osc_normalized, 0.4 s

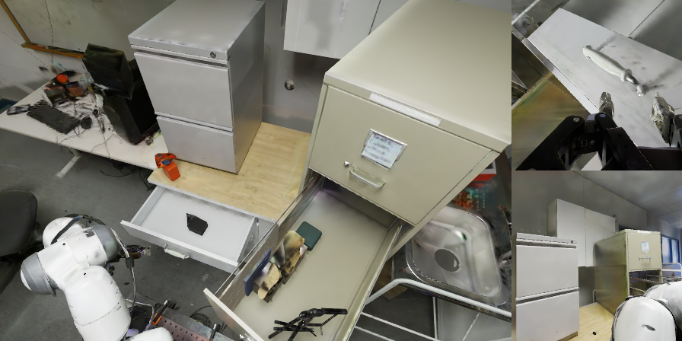R 340 293 -51, 59 -74 -32, 39 61 -69, 38. Camera 96 -345 1110, 58 25 -77, 40 -92 0

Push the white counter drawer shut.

[0.257, 0.008, -0.061, -0.042, 0.049, 0.102, 0.07]
